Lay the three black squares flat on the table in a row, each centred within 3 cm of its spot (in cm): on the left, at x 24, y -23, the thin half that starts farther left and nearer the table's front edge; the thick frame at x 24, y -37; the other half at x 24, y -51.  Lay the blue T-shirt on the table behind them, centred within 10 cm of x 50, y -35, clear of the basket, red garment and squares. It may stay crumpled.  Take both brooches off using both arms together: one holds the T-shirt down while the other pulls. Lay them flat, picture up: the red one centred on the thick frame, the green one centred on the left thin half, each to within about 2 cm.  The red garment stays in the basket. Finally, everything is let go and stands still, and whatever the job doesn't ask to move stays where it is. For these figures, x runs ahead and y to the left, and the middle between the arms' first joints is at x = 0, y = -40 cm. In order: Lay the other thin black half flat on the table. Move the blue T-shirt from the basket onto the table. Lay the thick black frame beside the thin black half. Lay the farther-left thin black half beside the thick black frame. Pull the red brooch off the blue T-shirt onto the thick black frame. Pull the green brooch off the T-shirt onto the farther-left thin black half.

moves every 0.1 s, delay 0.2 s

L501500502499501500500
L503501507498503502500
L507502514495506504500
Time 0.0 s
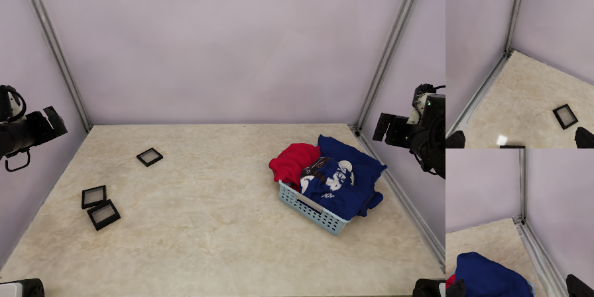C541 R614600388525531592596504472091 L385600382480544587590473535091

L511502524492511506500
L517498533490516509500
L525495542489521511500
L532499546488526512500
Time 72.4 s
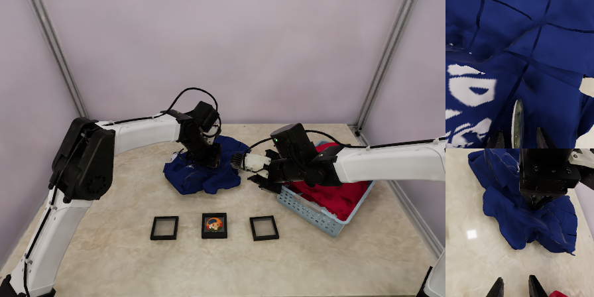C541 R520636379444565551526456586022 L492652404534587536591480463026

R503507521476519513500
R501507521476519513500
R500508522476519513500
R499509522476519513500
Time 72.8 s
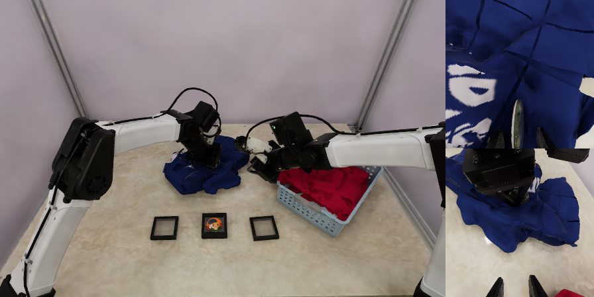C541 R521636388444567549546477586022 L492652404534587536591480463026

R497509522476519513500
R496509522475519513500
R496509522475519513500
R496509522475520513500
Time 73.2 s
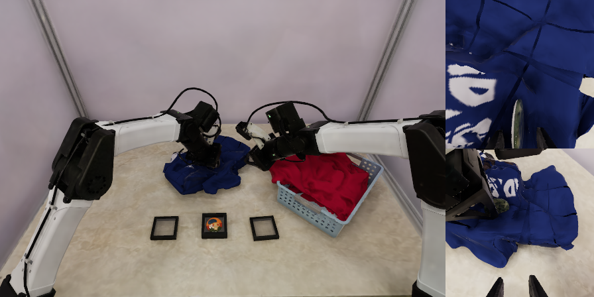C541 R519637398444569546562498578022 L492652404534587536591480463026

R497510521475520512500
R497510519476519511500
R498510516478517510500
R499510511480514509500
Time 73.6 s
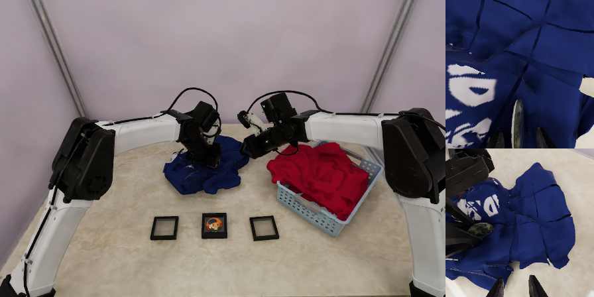C541 R516638408444570543574520564022 L492652404534587536591480463026

R501509504484510506500
R501508502486508505500
R501507501488507504500
R500506503489507504500
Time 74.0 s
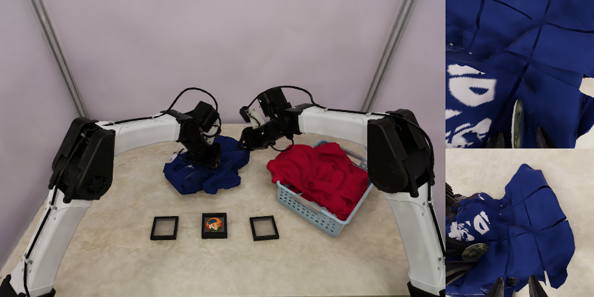C541 R515639412444572541579533552022 L492652404534587536591480463026

R501507504489507504500
R501507505489507504500
R502507505489507503500
R502506503491505503500
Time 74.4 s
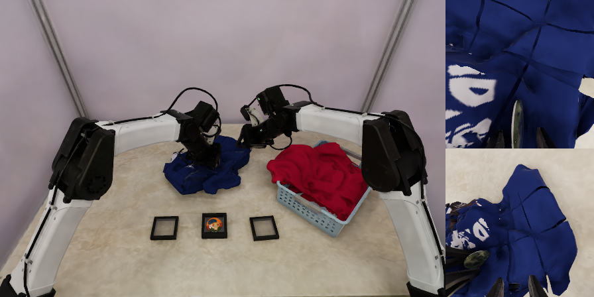C541 R514639415443572540580539545022 L492652405534587536591480463026

R502507499492504502500
R503507496494502501500
R502506496495501500500
R502505496495501500500
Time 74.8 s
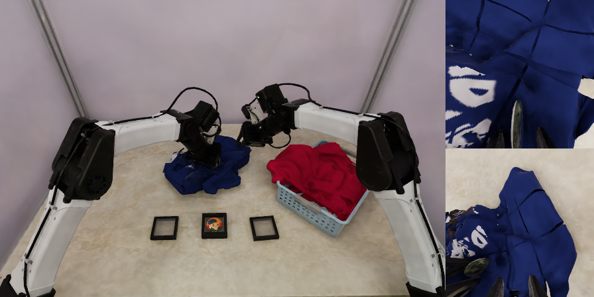C541 R514639417443572539581542540022 L492652405534587536591480463026

R502505496496501500500
R502505497496501500500
R502504498
R502503499
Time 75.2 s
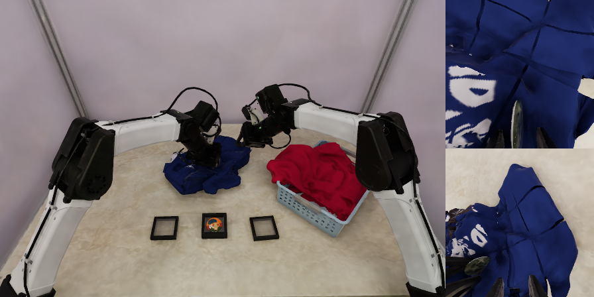C541 R514640416443573537581544538022 L492652405534587536591480463026

hold
hold
R499498500
R499498500
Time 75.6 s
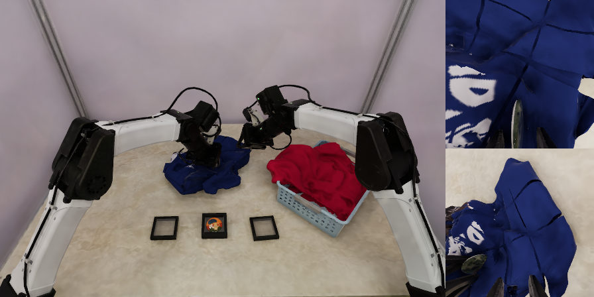C541 R515641415444575536582544537022 L492652405534587536591480463026

R499498500
R499498501
R499498501
R499498501
hold
R499499500501500500540 L500501500500500500474
R499499500501499500540 L500500500500500500474
R499499500501500500536 L500500500500500500487
R500499500501500500512 L497503500
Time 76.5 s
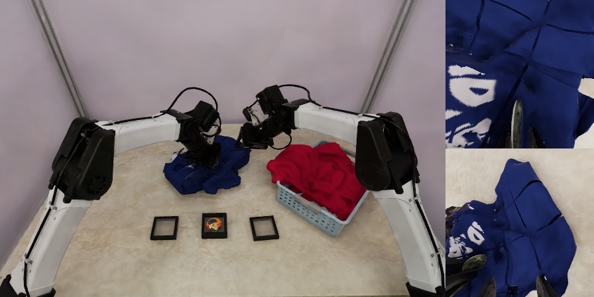C541 R515641416444574536582544537060 L492651405535587536590479463004

R500499500501500500507 L497503500
L498502500
L498502500
L498503500
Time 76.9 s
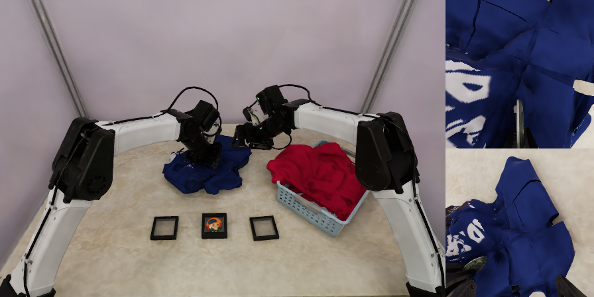C541 R515641416443574536582544537072 L492651404535587536591479463003

R495514503 L498502500
R491525506 L498502500
R488534509 L499502500
R490534506 L499502500
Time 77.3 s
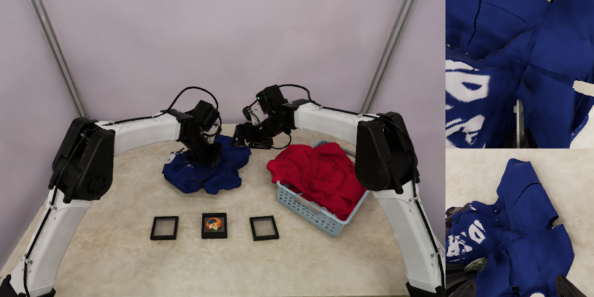C541 R514640417443573538581544538072 L492651405534587536591480463003

R490531505 L499502500
R489519505 L499502500
R488512506 L499502500
R488513505 L499502499
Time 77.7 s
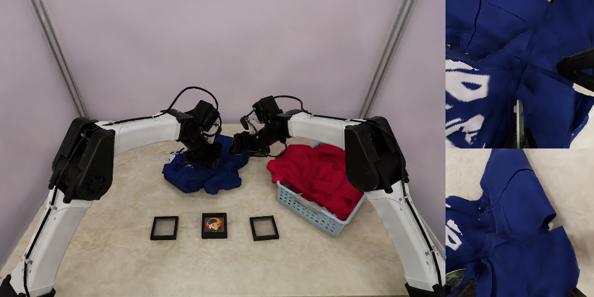C541 R513651418444575535582544537072 L492651405534587536591480463003

R489514503 L499502499
R491516501 L499502499
R492518500 L499502499
R493520498 L500502499
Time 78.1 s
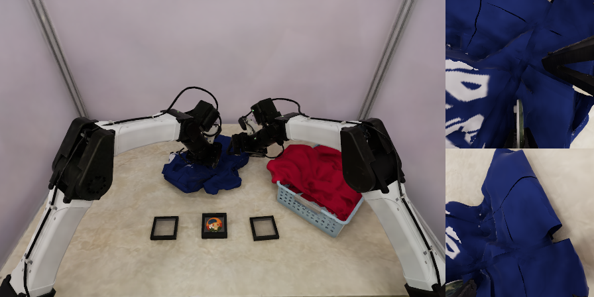C541 R511652420442572538581545538072 L492651405534587536591480463003

R493523497497500498500 L500502499
R494523495496500498500 L500502499
R494522494496500497500 L499502499
R495522493495500497500 L499502499
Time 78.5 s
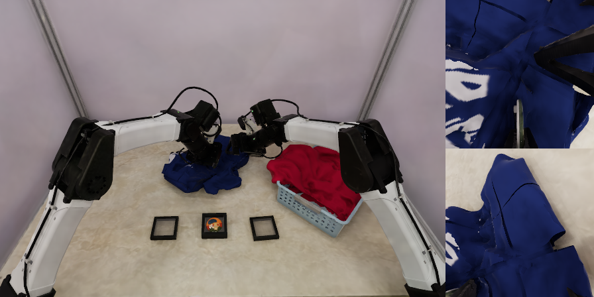C541 R510653422442571540581544539072 L492651405534587537591480463003

R495520492495500497500 L499502499
R495519491495499497500 L499502498
R496518490495499497500 L499502498
R496517490495499498500 L499502498
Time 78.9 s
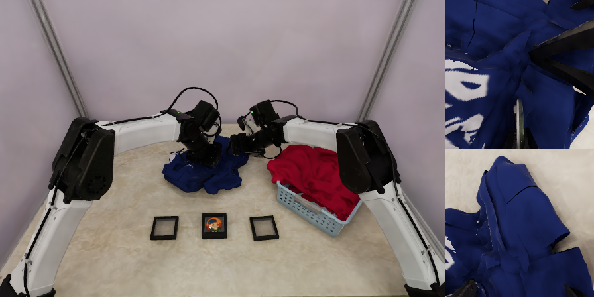C541 R510654422442571540581544538072 L492651405534586537591480463003

R498513491496499498500 L499502498
R499506494 L499502498
R501497500 L499502497
R502497501 L499502498
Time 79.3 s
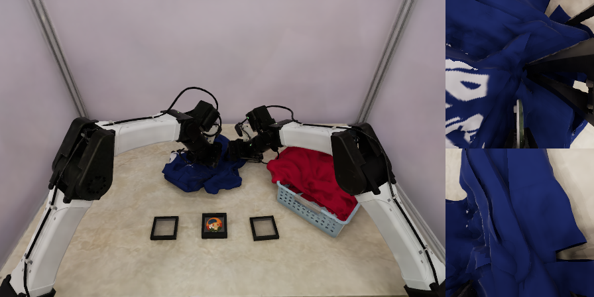C541 R509659420444574536582544538072 L492651405534586537591480463003

R502497501 L499502498
R502497501 L498502498
R502497501 L499501498
R502497501 L498501498
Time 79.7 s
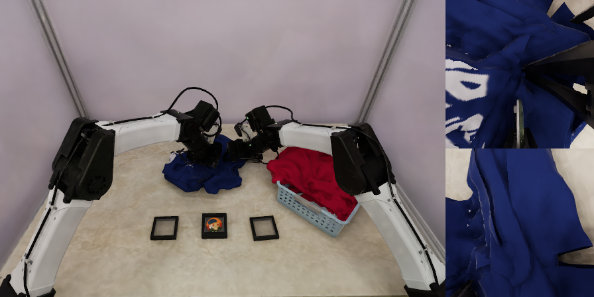C541 R509659420444574536582544538072 L492651405534586537591480463003

R502497501 L499501498
R502497501 L498501498
R502497501 L499501498
R502497501 L498501498
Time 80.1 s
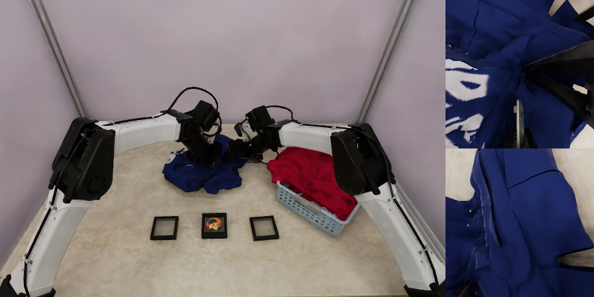C541 R509659420444574536582544538072 L492651405534586537591480463003

R502497500500501500460 L498501498
R501498500500500500460 L499501498
R500496501501500501460 L499501498
R498493503502500502460 L498502498
R498493503502500502460 L498502499
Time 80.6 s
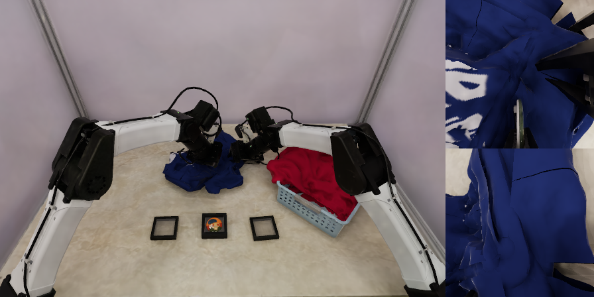C541 R509660419445576535582543537051 L493651405535586537590479463003

R497493503502500502460 L498502498
R497491503 L494492494
R497490503 L490483490
R498490503 L486476487
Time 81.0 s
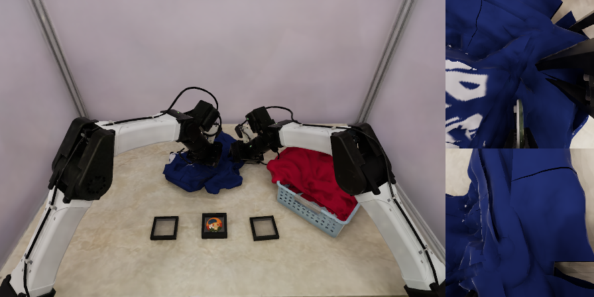C541 R509660419445576535582543537051 L493651405535586537590479463003

R499490504 L486471486
R503490508503502500490 L488468488
R508491512504504499490 L492470493
R512491515505505498490 L494468495502500498498
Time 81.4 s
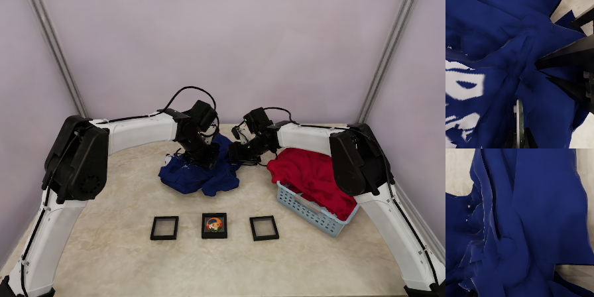C541 R505660415440574530579547540051 L489650401533588535591481464003

R514492518505506497490 L495466497503500498498
R515492518505507497490 L494464496503500497498
R515492518505506497490 L493462495503500497498
R514493517505506497490 L493461494503500497498
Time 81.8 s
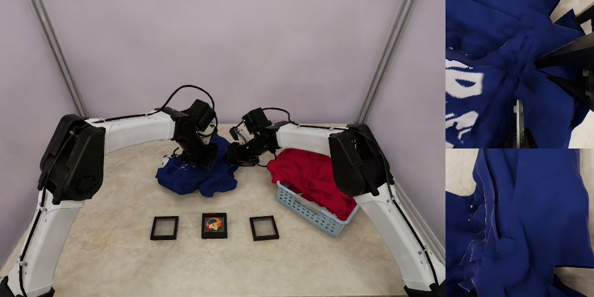C541 R505659414439574529578548540051 L488649400532588535591481464003

R514496517504506497490 L493461493503500498498
R515500516504506496490 L492463493502500498498
R515502516504506496490 L493466493
R515504516503507496490 L494467492
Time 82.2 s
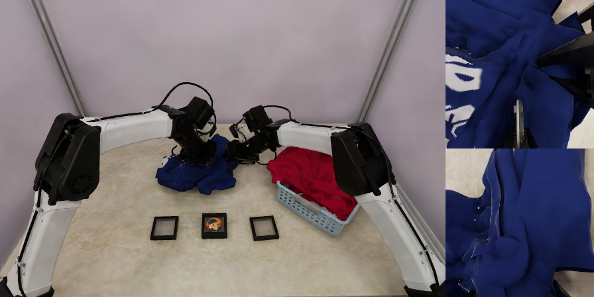C541 R504657415438573530577549541051 L488646400532587536591481464003

R516505516503507495490 L494468492
R516505516503507495490 L494468492
R516505516503507495490 L494468492
R516505516503507495490 L494468492
R516505516503507495490 L494469492
R516505516503507495490 L494469492
R516505515503507495490 L494469492
R516505516503507495490 L495469492
R516506516503507495490 L495469492
R516506516503507495490 L495469493
R516506516503507495490 L495469493
R500500500500500500490 L500500500500500500498
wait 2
L500498499
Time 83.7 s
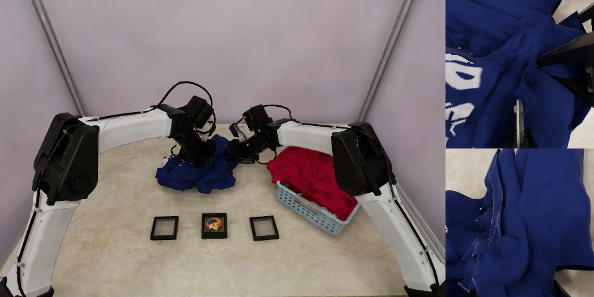C541 R504656415438572530577549541051 L487646400532587537591482463003

L500497499
L500497499
L500497500
R505502505501502498490 L493489494
R509504509502504497490 L487481488
R512506513503505496490 L482475483
R515507516503506496490 L479470481
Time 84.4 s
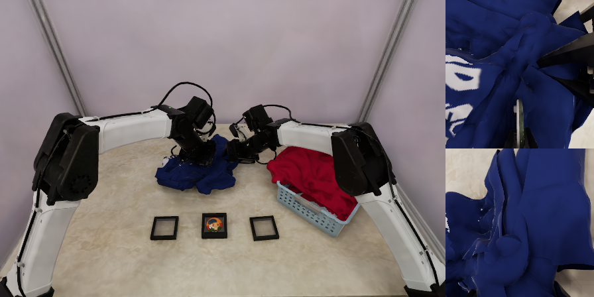C541 R504656414438573529577549541051 L487646400532587537591481463003

R519508520504508495490 L479467481
R522509522504509494490 L484469486
R507507509502504498490 L495466502506500495498
R487505493500497501490 L500469510509500493498
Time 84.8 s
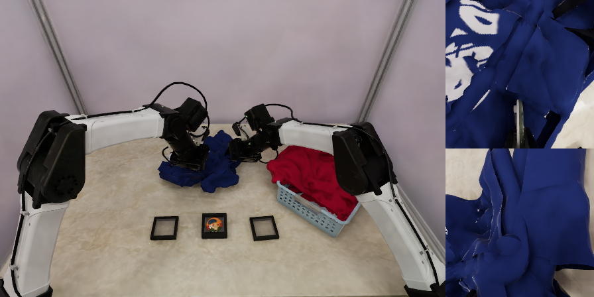C541 R512657421445574538583543535051 L480644390527592529592484465003

R474504483499493502490 L502470512510500493498
R471505480498491503490 L504468513511500492498
R471505479497491503490 L507464515512500491498
R473505481497492503490 L507464515512500490498
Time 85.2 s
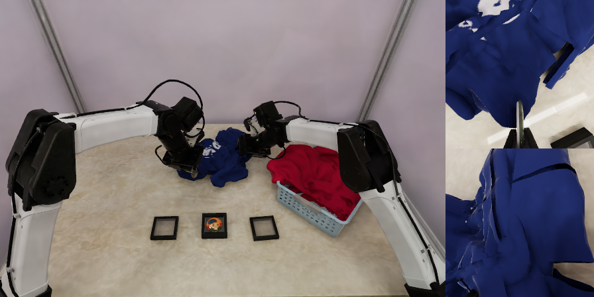C541 R516657425449575543586540532051 L476643387524593526593485465003

R479505484497493503490 L506465515512499491498
R488505490497495503490 L507468516511499491498
R497505497498498502490 L509470518511500491498
R503506501 L510472520512500491498
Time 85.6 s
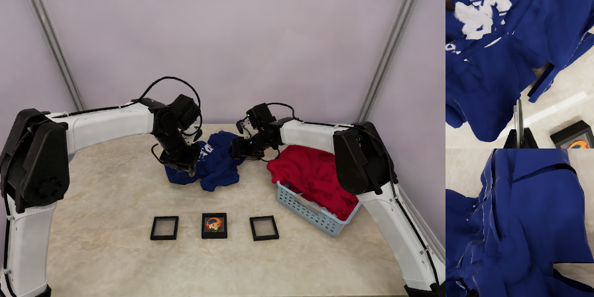C541 R508657420444574538582543537051 L475640386525593526593485465003

R505506503 L512473520512500490498
R505507503 L512472521512500490498
R504507502 L513472521512500490498
R504506501 L513472521512500490498
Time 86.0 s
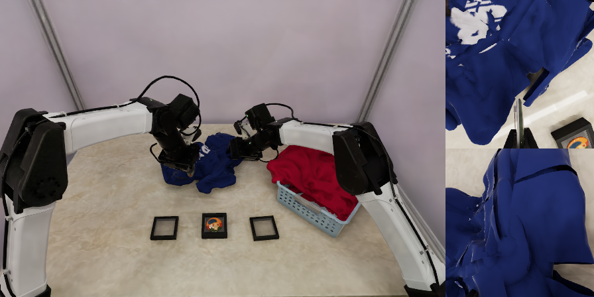C541 R508657419443573537581544538051 L475640386524594526593486465003

R504505501 L513477519511500491498
R504503501 L513483516509500493498
R503503501 L511490513506500495498
R503503501 L508495509504500497498
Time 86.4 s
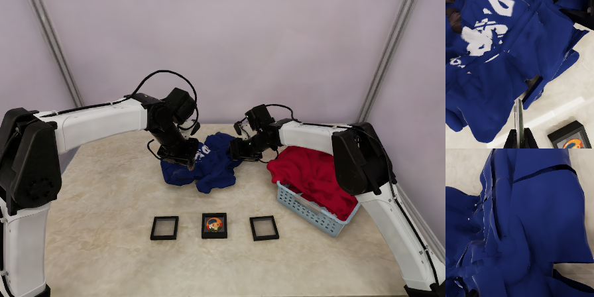C541 R508657419443573537581544538051 L476635389529590532592483464003

R502503500 L506497506503500498498
R502502500 L504499504
L503500502
hold
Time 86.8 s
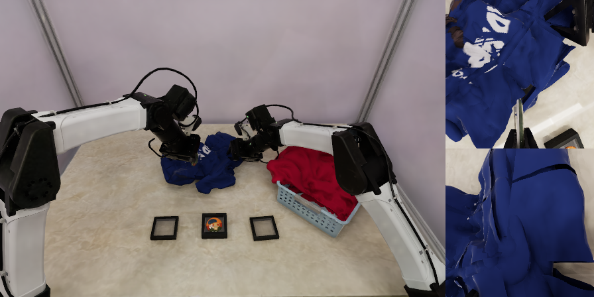C541 R508658419443574537582544537050 L477633391532588536591482463003

hold
hold
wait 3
L499502500
L499503500
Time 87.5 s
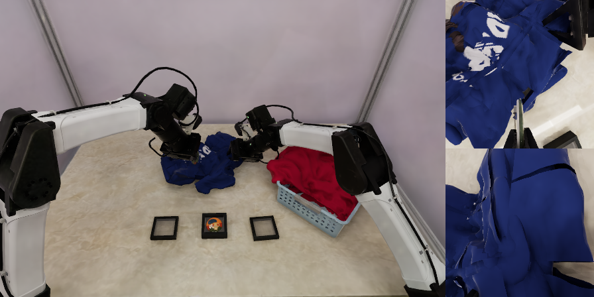C541 R509658419443574537582544537050 L478633391532587537591482463003

L498503500
L498504499
L499504499
R500500500500500500527 L499504499
R500500500500500500527 L499504499
R500500500500500500525 L499504499
L499504499
